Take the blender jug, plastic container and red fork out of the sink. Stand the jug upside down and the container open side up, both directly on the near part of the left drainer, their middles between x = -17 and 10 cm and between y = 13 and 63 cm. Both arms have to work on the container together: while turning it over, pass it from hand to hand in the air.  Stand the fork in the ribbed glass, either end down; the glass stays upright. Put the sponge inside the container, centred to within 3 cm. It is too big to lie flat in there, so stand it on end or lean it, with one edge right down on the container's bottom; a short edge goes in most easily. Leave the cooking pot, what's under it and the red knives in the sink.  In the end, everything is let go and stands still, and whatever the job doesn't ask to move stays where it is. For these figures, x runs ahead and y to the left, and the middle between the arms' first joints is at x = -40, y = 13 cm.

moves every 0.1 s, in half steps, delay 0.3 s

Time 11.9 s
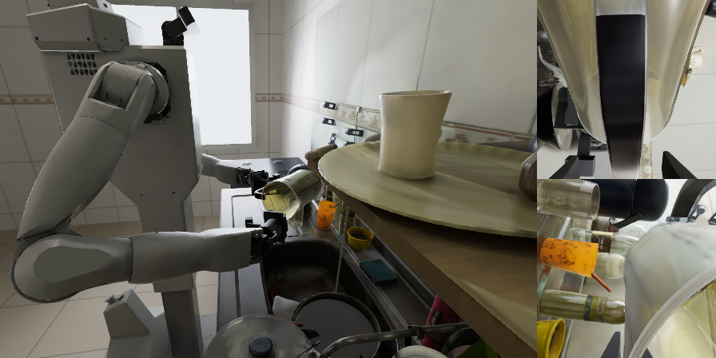C520 R514603456538506592492401510006e402576350 L499591488545489411494401509049e376590583

L511498492500500502500
L510498489
L508496485
L508496485e516502498
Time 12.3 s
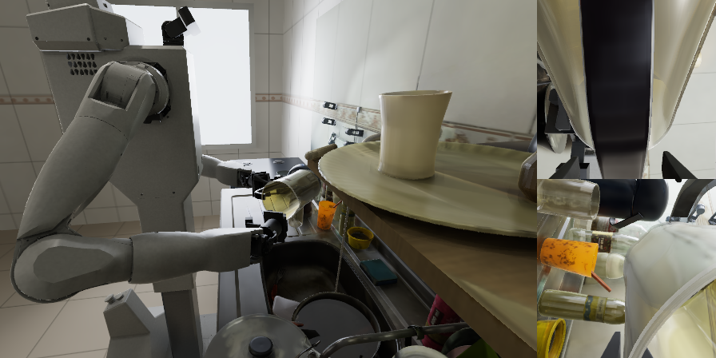C520 R514603456538506592492401510006e402576350 L500590483544488411495401511049e380592582

L505498491498500500460e512500504
L503498496500500500460
L500500502500500500464
L502500502500500500477
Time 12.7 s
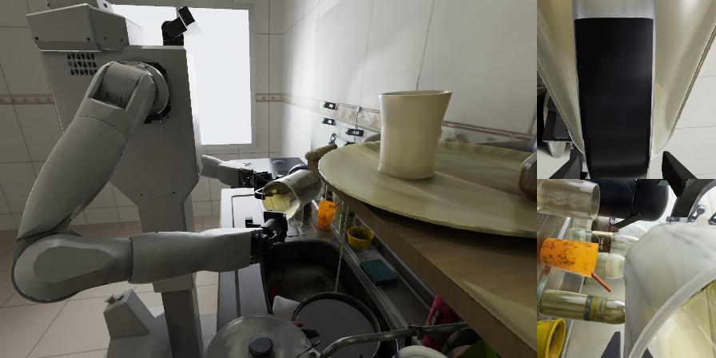C520 R514603456538506592492401510006e402576350 L502589481545488411495401511043e382592581

L501500504500500500477
L500500502500500500477
L500500502
hold
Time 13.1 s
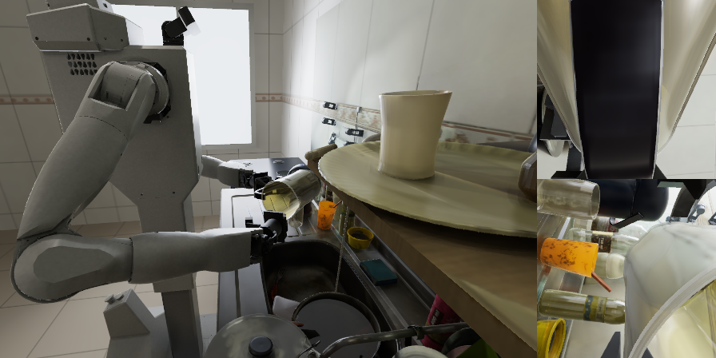C520 R514603456538507592492401510006e402576350 L502589480544488411495401511024e382592581

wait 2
R500500500500500500535
R500500500500502500535
R500506500496502501527
R498514498494500501507
R498512498 L499490496
R498510498 L500492498
R498508500 L498492498
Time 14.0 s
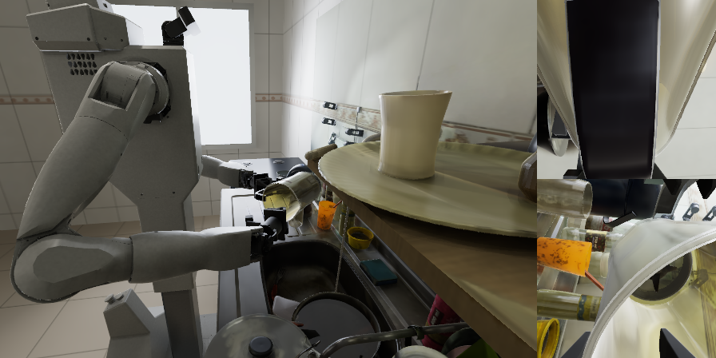C520 R514601456538505592491401509040e402576350 L502591481545490411497401510024e382592582

R486506472 L500492498
R476504444 L500494498
R471504437 L500496498
R469514439493498507500
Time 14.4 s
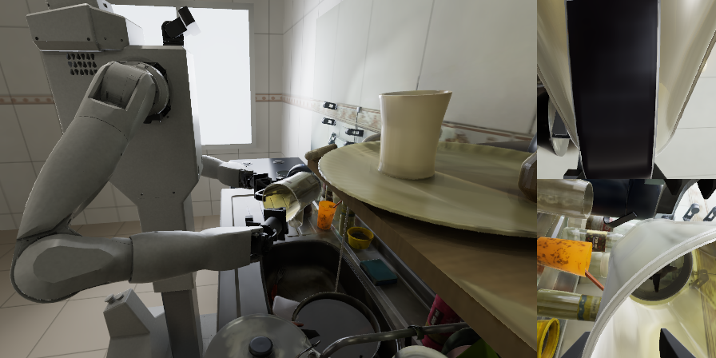C520 R514601456538504592491401509040e402575349 L502591481545490411497401510024e382592582

R467514436490498511500
R475514454491498509500
R484522475484496512540 L482496524511500492490e490478537
R495520491481496517540 L465494547522500485490e474458565
